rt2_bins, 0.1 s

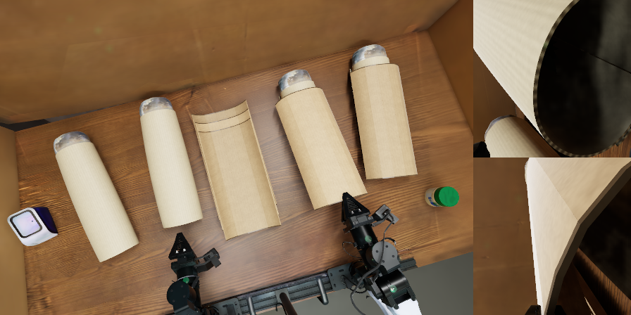R 247 -237 173, 96 1 -27, -27 0 -96, 4. L 253 257 117, 88 -2 -47, -47 3 -88, 60. Camera 313 70 1034, 15 -4 -99, -28 -96 0

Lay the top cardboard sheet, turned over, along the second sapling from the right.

0 128 128 128 128 128 128 254 128 128 127 130 128 127 105
